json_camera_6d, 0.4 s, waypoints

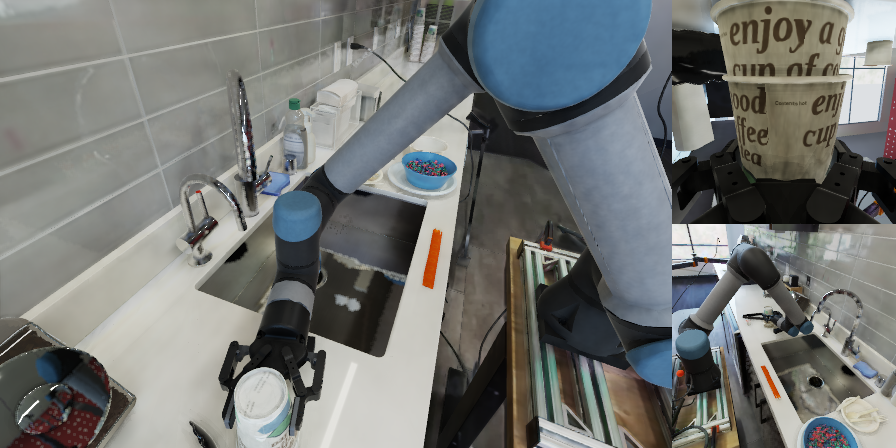R -90 238 396, -8 60 -80, 100 9 -4, 68. Camera 532, 5 -79 -61
{"arm": {"position": [-0.090, 0.238, 0.396], "rotation": [-0.051, 0.795, 0.604, 0.995, 0.091, -0.037], "gripper": 0.068}}

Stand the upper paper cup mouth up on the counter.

{"arm": {"position": [-0.084, 0.158, 0.340], "rotation": [-0.132, 0.784, 0.606, 0.988, 0.156, 0.013], "gripper": 0.068}}
